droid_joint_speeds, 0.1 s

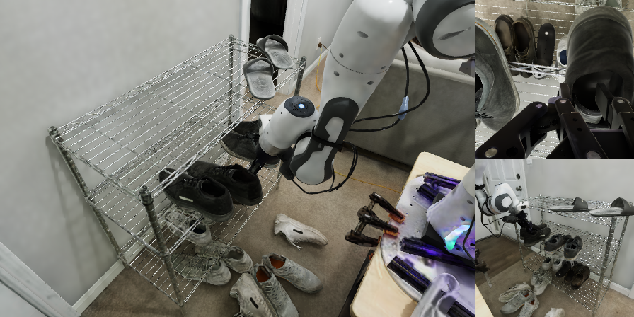R joints 36 40 -20 -134 1 192 15, 556 106 -20, 37 -9 -92, -11 98 -14, 33. Camera 205 672 659, 43 -58 -69, -79 -62 2

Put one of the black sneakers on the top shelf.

[-0.02, 0.00, 0.02, 0.00, -0.02, 0.02, 0.00, 0.62]
